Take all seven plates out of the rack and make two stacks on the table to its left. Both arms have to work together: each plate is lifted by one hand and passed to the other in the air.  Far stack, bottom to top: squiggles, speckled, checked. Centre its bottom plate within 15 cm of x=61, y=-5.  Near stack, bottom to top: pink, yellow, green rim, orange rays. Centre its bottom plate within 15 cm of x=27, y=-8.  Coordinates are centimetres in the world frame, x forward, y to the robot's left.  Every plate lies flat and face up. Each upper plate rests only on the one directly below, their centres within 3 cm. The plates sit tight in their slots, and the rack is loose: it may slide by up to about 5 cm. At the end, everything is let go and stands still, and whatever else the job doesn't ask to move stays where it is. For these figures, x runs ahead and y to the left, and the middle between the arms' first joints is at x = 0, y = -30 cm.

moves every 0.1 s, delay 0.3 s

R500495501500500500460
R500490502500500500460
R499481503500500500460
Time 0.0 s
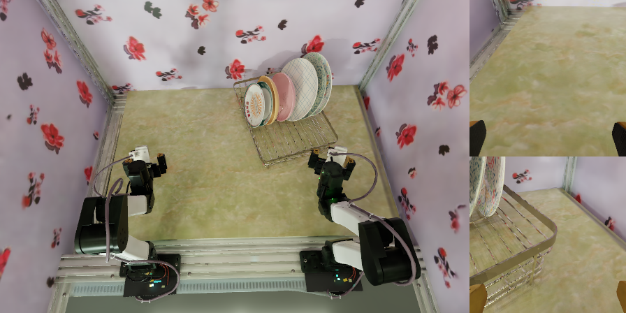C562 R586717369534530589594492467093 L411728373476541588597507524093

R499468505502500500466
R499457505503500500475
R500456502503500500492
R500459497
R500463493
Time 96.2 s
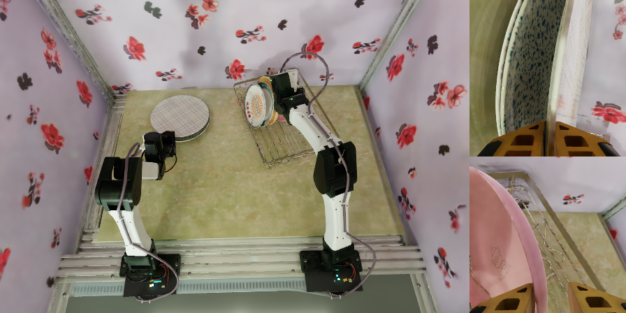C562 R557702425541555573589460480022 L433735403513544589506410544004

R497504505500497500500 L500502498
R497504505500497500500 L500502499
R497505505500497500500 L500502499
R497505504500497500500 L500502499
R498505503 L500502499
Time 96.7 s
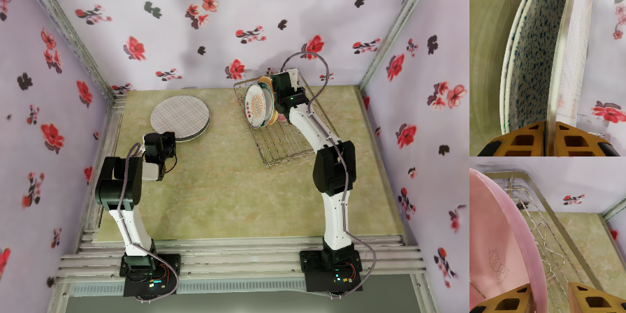C562 R557702427541555573589460480022 L433735403513544589506410543004

R498505501 L500502499
R499506500
R500506499 L500502499
R500505498 L500502499
R500504498 L500502499
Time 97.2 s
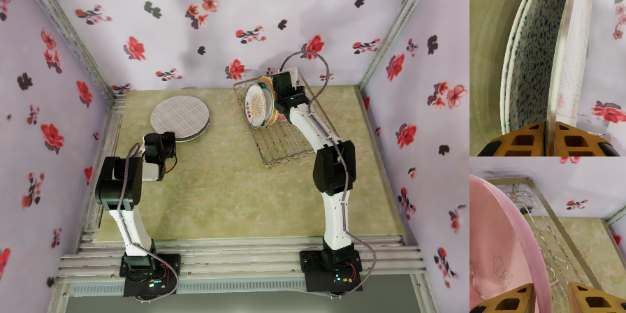C562 R557702428539554574590460482022 L433735403513544589506410543004

R501504498 L500502499
R501503498
R500502499
hold
hold
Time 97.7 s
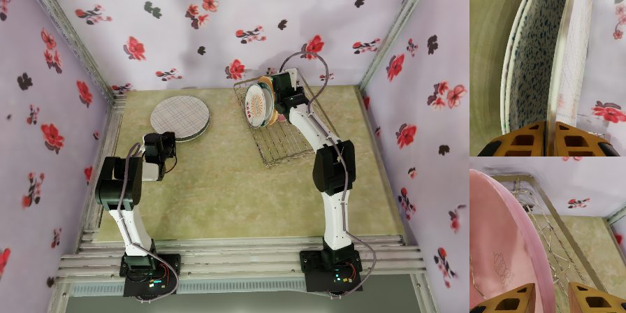C562 R557703428539555574590460482022 L433735403513544589506410543004

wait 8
R500499500500500499478 L500501499499500500514
R500500500500500498478 L500501499499500500513
R500500500500500498493 L500502500494500501510
R500500500501500498494 L500503500489500501500
R499495500501500497494 L501501501485500502500
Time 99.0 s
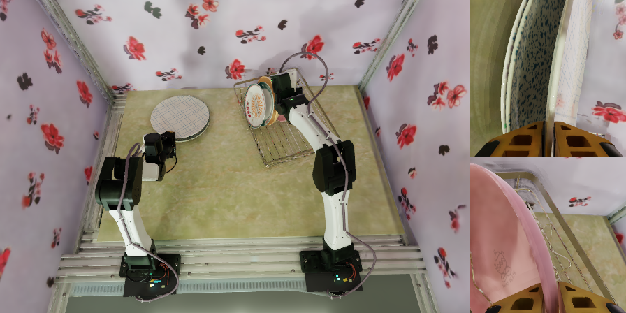C562 R557704428539555574590459483007 L433735403513544589506410543011

R498491500502500495494 L500498502483500503500
R497486499503500493494 L500499499480500504500
R497481499503500491494 L500499496479500504500
R496476498504500490494 L500499494479501504500
R495471498505501490494 L500499491478501505500
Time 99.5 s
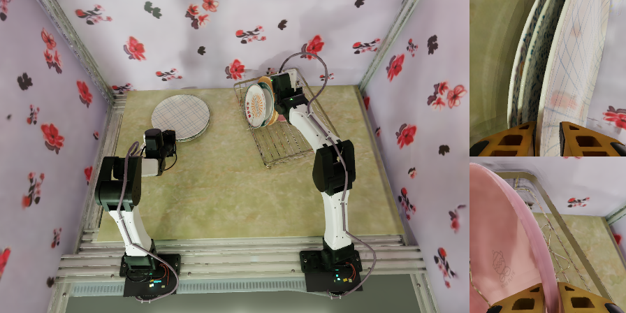C562 R557704428540554574589458483006 L433737404513554583506416554016

R497464498507501491494 L499498487483501504500
R500456497508502492494 L499497484489501503500
R504447498510502494494 L498497481494501502500
R508437498513503496494 L497497478495501502500
R515426498514504500494 L496497475496501502500
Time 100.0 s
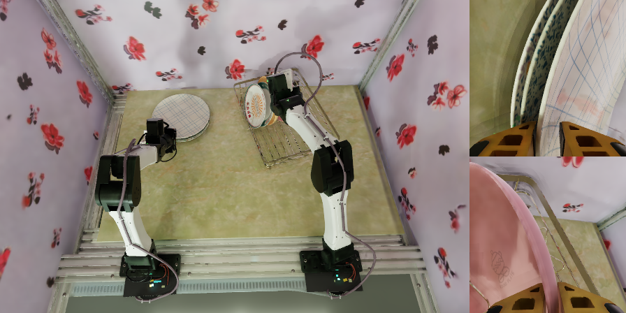C562 R555702427543551574585451484006 L433738404511570571508428569016

R515431497514504501494 L497497481496501502500
R519423496514504503494 L496493483
R521429494512504504494 L496490487
R527426490512504507494 L495485482
R531426484510503509494 L496478482
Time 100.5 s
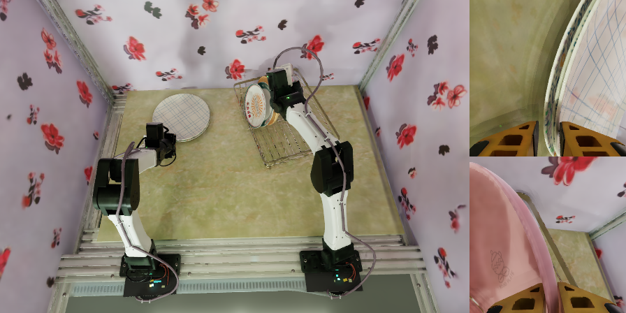C562 R555696429544547577584448484006 L433740398511573567509432573016

R530430480509502511494 L496474482
R530433473508502514494 L498469481
R529439466507502517494 L500468480498502501500
R528445461505501519494 L501468477497503501500
R518453468506500516494 L501477480496503501500
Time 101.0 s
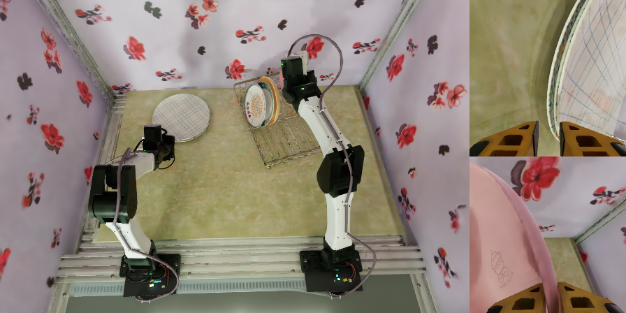C562 R565681428546545577585453477006 L432735394511572568509431572016

R516458465505501517494 L504476481496503501500
R514461461504501518494 L507474481496504501500
R517463456503502520494 L509466481497505501500
R513463451504503522494 L514454481498507502500
R508466449504503524494 L517447482499508502500
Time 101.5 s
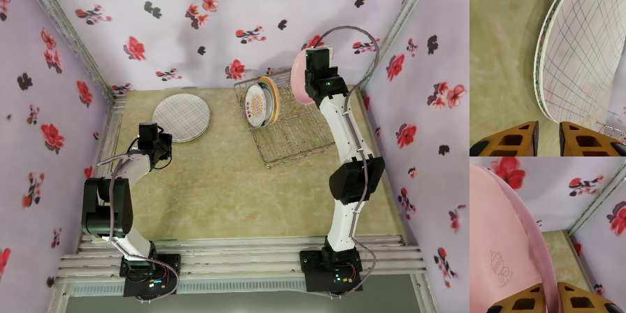C562 R576671419541551575590467473006 L433726389511573568510431572016

R500472455504502522494 L515453484499508501500
R489483460503502522494 L517458481498508502500
R483492464502502523494 L520462478497509502500
R482496468501502521494 L522463478497509502500
R477495471502502521494 L524459478498510502500
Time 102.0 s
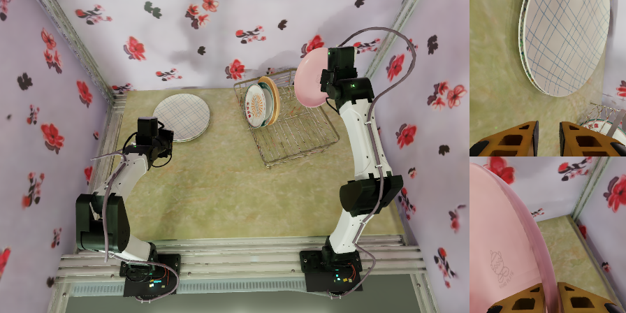C562 R581662406532558574594487469006 L438713385514573567516431571016

R471492474504502521494 L525457478498511502500
R467492475505501521494 L525458477498511502500
R463493477505501521494 L527459475498512502500
R463493479505502520494 L528460473497512503500
R462493482505502520494 L529460472497513503500
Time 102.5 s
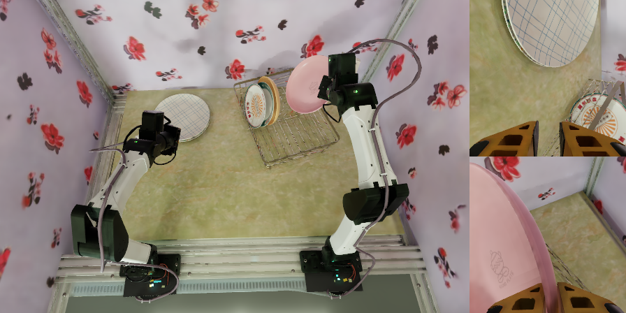C562 R575666399523566571594505465006 L448702381520574564525433570016

R472490485505502516494 L519469476498509502500
R473489485505502516494 L516472474497509503500
R471489485506502516494 L517473470497510503500
R465491483506502518494 L524464468498512503500
R471487486507501515494 L517469474499509503500
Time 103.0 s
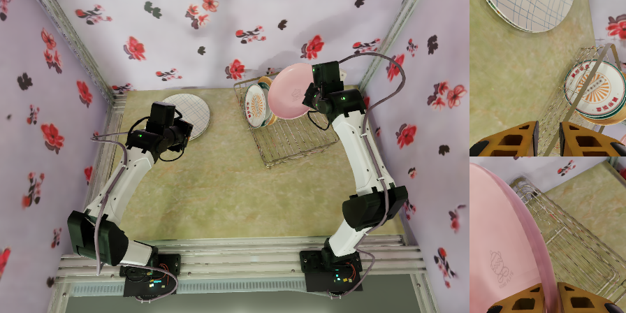C562 R563671394513571570591520463006 L460690376528575560536434566016

R469486486507502517494 L514471472498509503500
R466487485507503519494 L513473469497509504500
R465487484506503519494 L513473469498509504500
R461489482505502520494 L512475470498509504500
R461491481505503521494 L507480470497508505500
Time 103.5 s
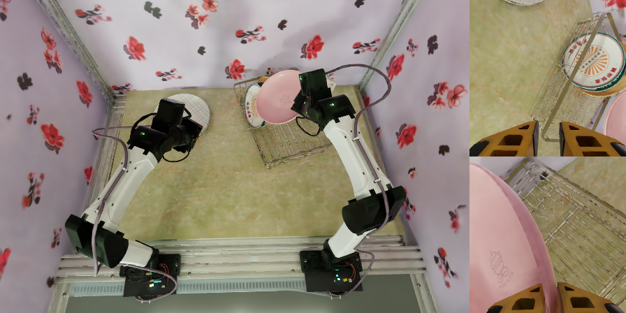C562 R553676390506573568587530460006 L469681369534576556545435561016

R467490482505503520494 L503483474497506505500
R465491479504504520494 L501486478498505504500
R463490479503504522494 L498490481498504504500
R467489480503504520494 L497493483498503504500
R467491477502504520494 L496492486499502503500
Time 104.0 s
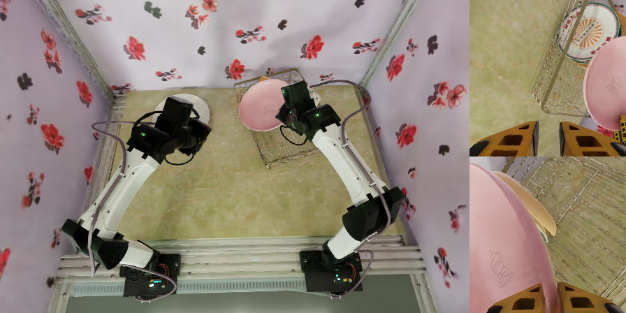C562 R541681385497575566581541457006 L476673362539576553552435556016

R467492475501505521494 L495492489499502503500
R471490477502504519494 L493492491
R472489477501503519494 L493492492
R476488480501504518494 L494493492
R478488480501504517494 L494495492
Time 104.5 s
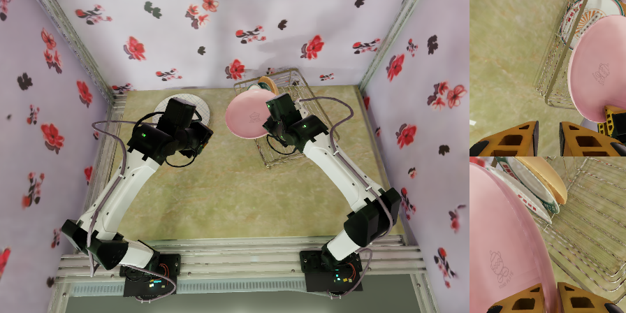C562 R528687377488577562571551451006 L478672359539577550554437555016

R482486484502503514494 L495495494
R484485485502502513494 L496497495
R487484487502502512494 L497498497
R488485487502501512494 L498499499
R489485487502501511494 L499499499
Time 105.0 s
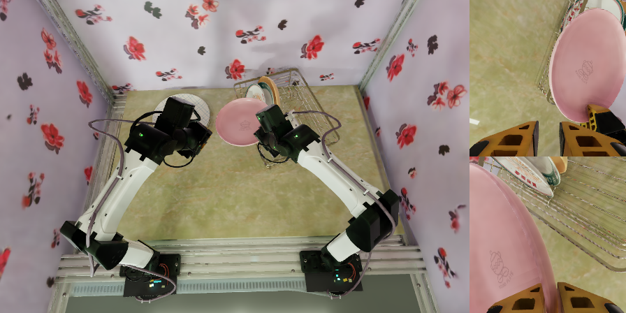C562 R520691371481578560563556446006 L477671358538578549556438555016

R490484487503500510494 L499498500
R489483488503500510494 L499498500
R489483488503500510494 L500498500
R490483489503500510494 L500498500
R493483490503500509494 L500498500
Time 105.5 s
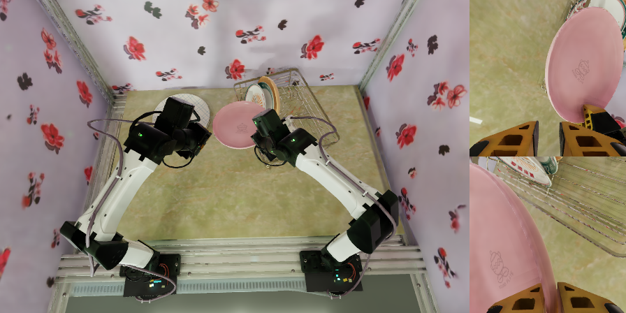C562 R517692368479578559559558444006 L477671357537579549557439555016

R495482492503500508494 L500498500
R496481493503500507494 L500498500
R495480494504499507494
R495480494504499507494
R495480494504499507494
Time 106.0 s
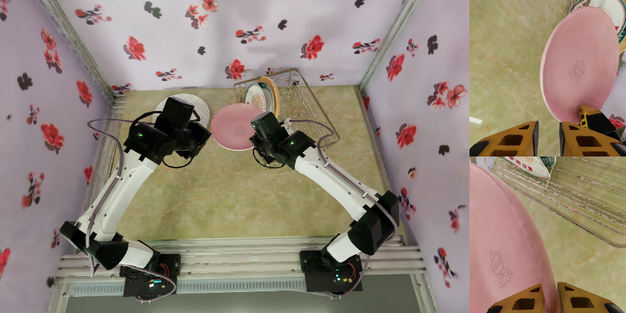C562 R516693367477578558556559442006 L477671357537579549557439555016

R496483494503499506494
R498490497502500504494
R498498499
R499502500
R499503500
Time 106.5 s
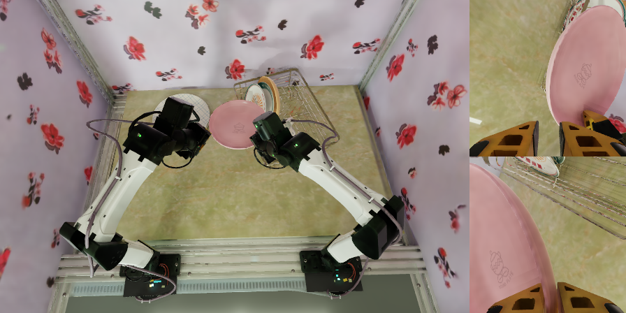C562 R515688365473575560553564445006 L476671357538579549557439555016

R500503500
R500503501
R500503500
hold
R500502501
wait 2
L505508505498502497534
L510516510496505495534
L514525514495506495518
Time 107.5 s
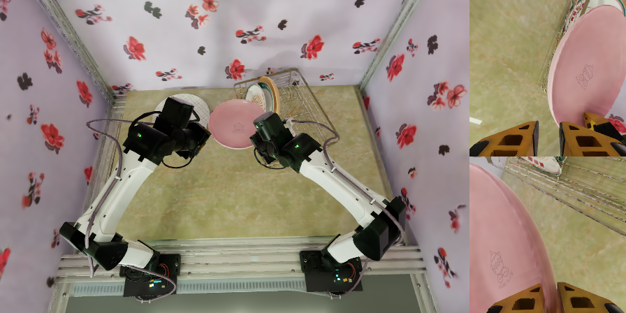C562 R515688365472575561552565445006 L476671357538579549557439555016

L516534516494506496500
L515531513494505498500
L514530513495503499500
L513527512497502499500
L510525510497501499500
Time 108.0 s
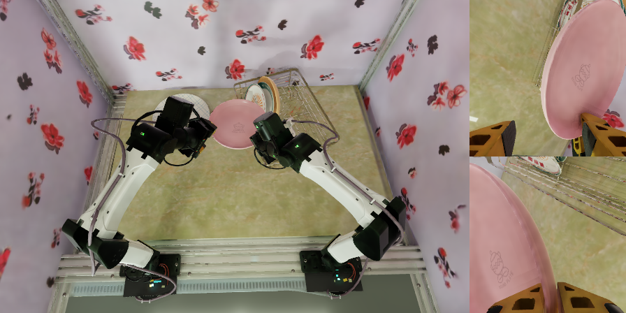C562 R515688365472575561552565445006 L479674360543577547556436553049

L511526509496501500500
L511525509496501500500
L511525509495501500500
L510526508495501501500
L509523505495501501500
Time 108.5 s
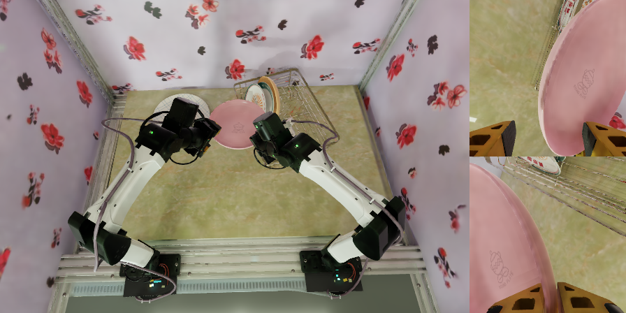C562 R514688365472575560553564444006 L481678363544576547556435552049

L508523504495501501500
L509524503495501501500
L509526504494501501500
L509526503494501501500
L507524502494500501500
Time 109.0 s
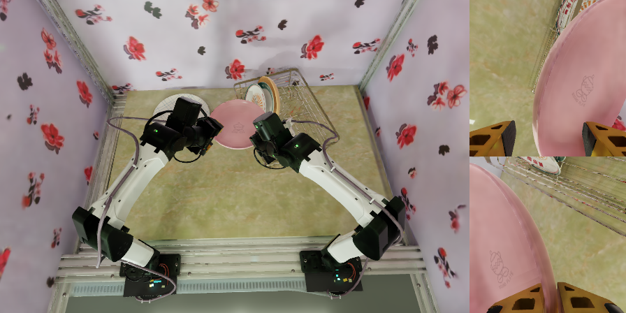C562 R514688365472575560553564444006 L483680366545576548556435552049

L506521501495500501500
L506519500495500501500
L505519500494500501500
L505519500494500501500
L504518500495500501500
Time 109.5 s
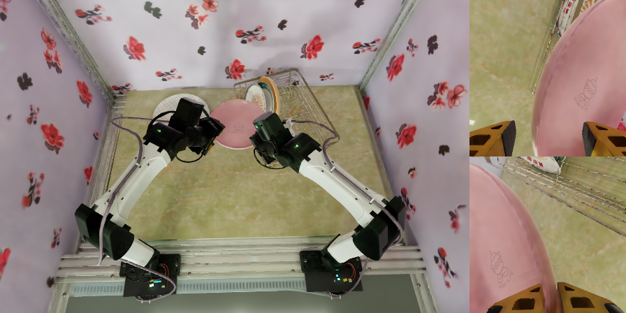C562 R514688365472575560553564444006 L484682367545576547556435551049

L503512499496500500500
L502504498
L501498499
L501498500
L500498500
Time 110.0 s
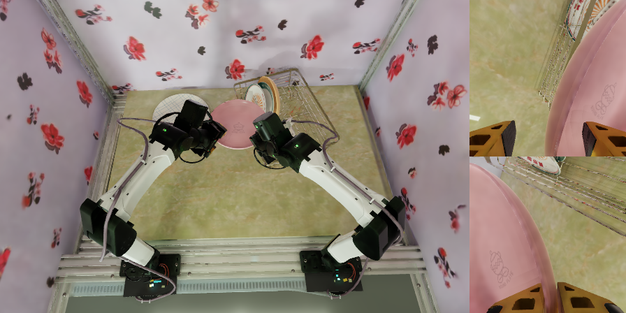C562 R514688365472575560553564444006 L485688367544579544557438554049

hold
hold
hold
hold
hold
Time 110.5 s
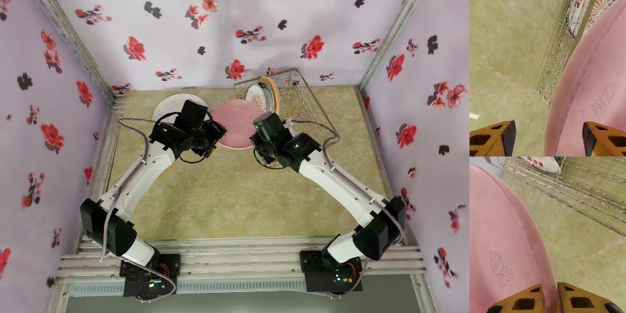C562 R514688365472575560553564444006 L485688366544579543557438554049

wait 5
L500499500500500500460
L500499500500500500460
L500498500500500500470
L500499500500500500490
L500499499500500500494
L500499499500500500494
L500499499500500500494
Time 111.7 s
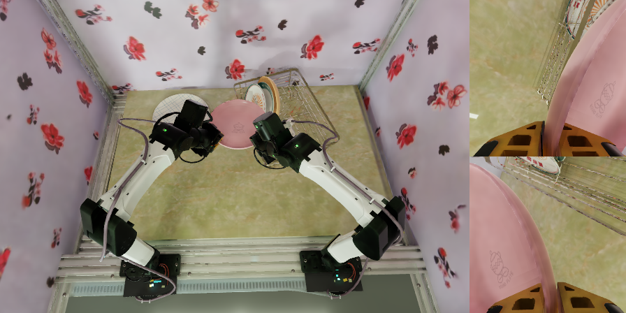C562 R514688365472575560552564444006 L485687367545578543556438555007

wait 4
R502492494500499500514
R504484488500499499513
R509473480500499499511
R515468470
R515468468
R526471475502498494500
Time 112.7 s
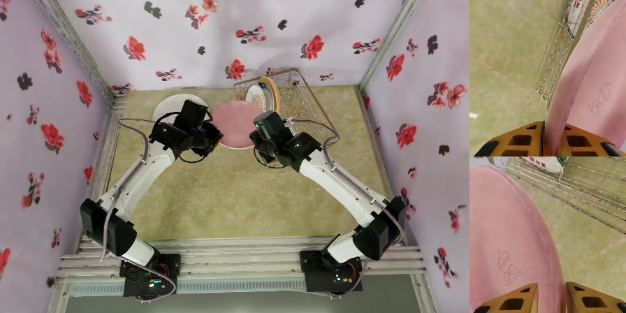C562 R514686365472574561552565444018 L485687367545578543556438555007

R537482484502497488500
R537498498503495480500 L492506500501502502494
R532508510505494476500 L484511500501503502494
R522510516506492475500 L473520497500504503494
R514512520507492475500 L465525495499504502494
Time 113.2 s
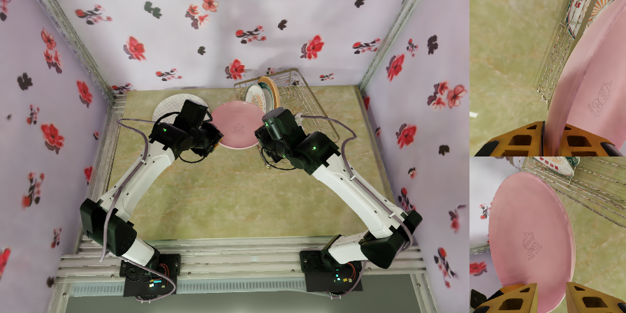C562 R517674359469571563553568450018 L485687366545579543556438556006

R509512520506493479500 L470516495501505500494
R507510521507494480500 L474512494503506499494
R507506522508494481500 L476512492504508498494
R506505522508495482500 L475515491504508498494
R506506524508495481500 L473517489504507497494
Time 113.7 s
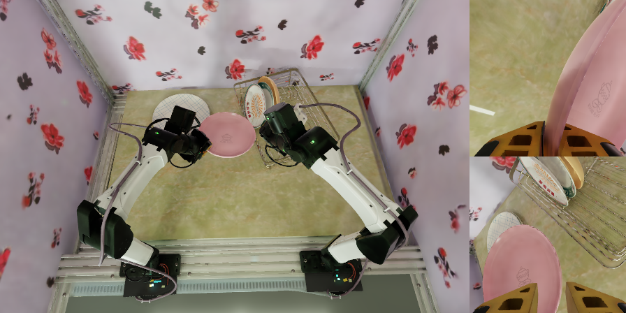C562 R523676366481571568574556462018 L474698364540584537561445558006

R507505525508495480500 L474518488504508497494
R507504523508496481500 L478516488504508496494
R507504523507496481500 L479517487504508496494
R508505523507496480500 L479520486504508496494
R508505522507496481500 L480520485504507496494
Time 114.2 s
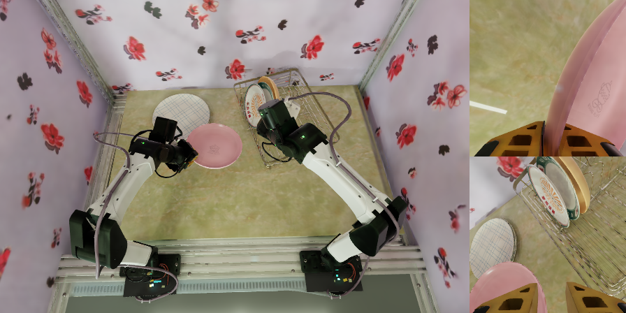C562 R523678374488567573586544474018 L462707359541585533564447555006

R509506522506497480500 L480521485505507496494
R508506522506497479500 L481522485505507495494
R508507521505497480500 L481522485505506495494
R509508522505497478500 L482524485505506495494
R510507523506497477500 L482525485506506495494
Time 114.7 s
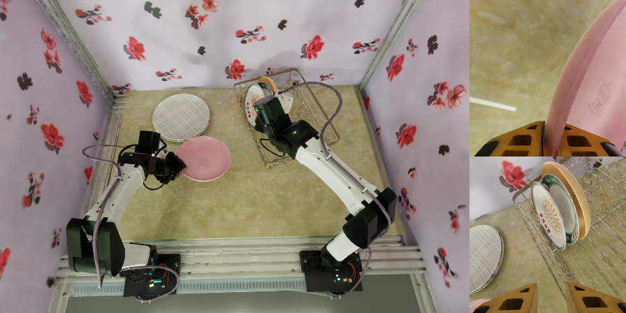C562 R523679382494562578594530484018 L452716353543585530566447553006

R510505520505498480500 L487519488506505495494
R510506521505498478500 L489517489506505496494
R510508523505498476500 L491516491506505496494
R511509525505498473500 L492514491505504496494
R512511526504499471500 L495512491504503496494
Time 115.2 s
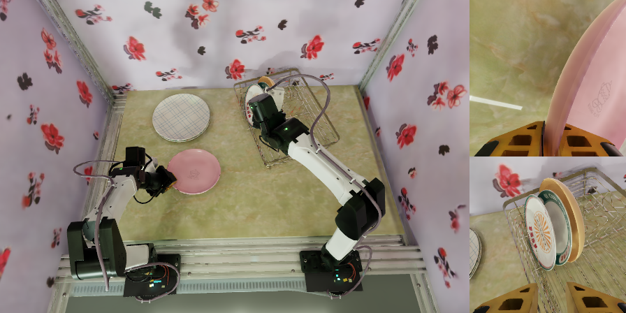C562 R524681390502557582599508491018 L442728346546584529567446551006

R513510525503499471500 L500506494503503495494
R514509524503500471500 L503503496503502495494
R514508523502500472500 L504501497502502495494
R514507521502501474500 L505502496501501495494
R512505515501501481500 L505502496500501496494
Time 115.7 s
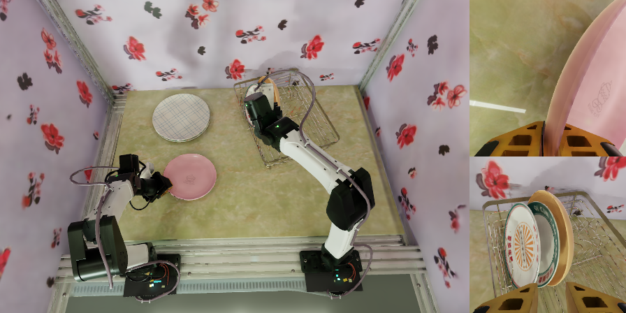C562 R526686399514549586597476497018 L438733343547583531568444547006

R511505512501502485500 L505502495500501496494
R510505511500502489500 L504501496500501496494
R510507511500502490500 L503500497
R509509510499503492500
R509509509499503493500
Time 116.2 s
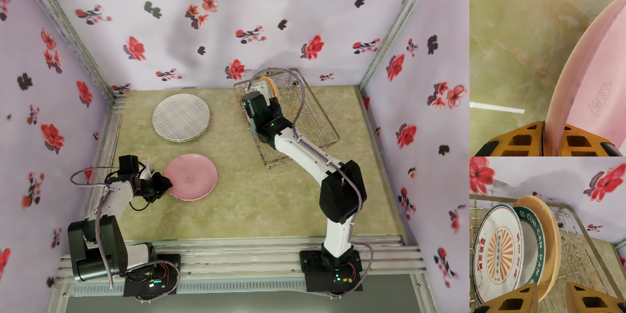C562 R528687406523542588589454499018 L438734343549581532567442546006

R508509509499502495500
R509509509499502496500
R509508507499502497500
R506508505499502498500
R504508503
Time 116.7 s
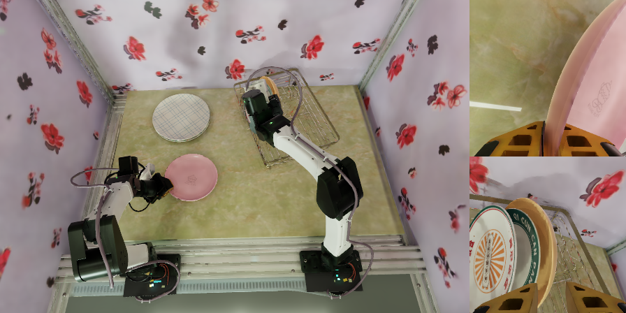C562 R530688409526540588585448498018 L439733343551580532566440545006

R503507502
R503508501
R503508501
R503507501
R503505501
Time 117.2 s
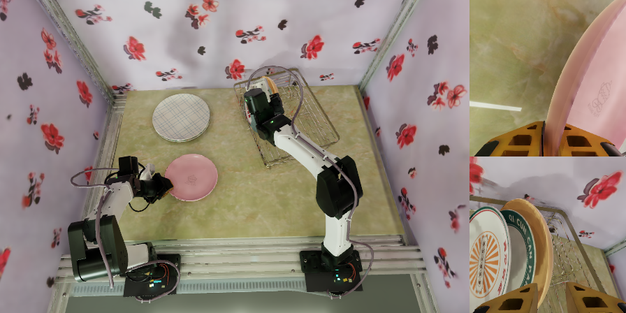C562 R531689411527539588585447497018 L439733343551580532566440545006

R503502500
R502500499
hold
hold
hold
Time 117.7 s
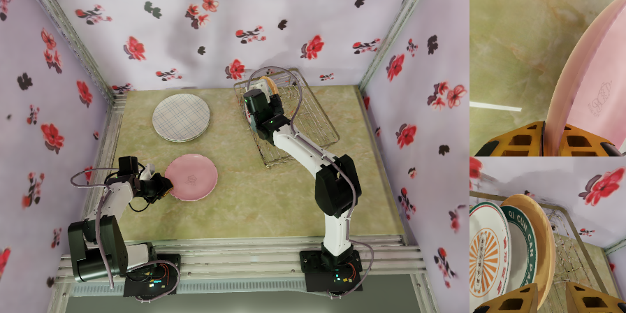C562 R531690411528540587584446497018 L439733343551580532566440545006

hold
R502503503497502500500 L500505500500499500494
R504506506494503500500 L500509500
R506510510492505500500 L500512501500498499494
R508517509489506500500 L500512503
R510523508488505500500 L500513505501497499494
